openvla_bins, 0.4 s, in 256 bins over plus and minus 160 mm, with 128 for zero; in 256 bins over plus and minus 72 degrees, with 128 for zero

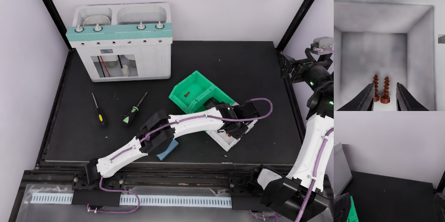R 400 -177 717, -22 -75 62, 97 -19 11, 86. L 289 72 979, 37 19 91, 66 64 -40, 22. Camera 955, -1 -47 -88

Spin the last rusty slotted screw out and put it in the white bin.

128 128 128 128 128 128 254 123 120 106 130 130 127 61
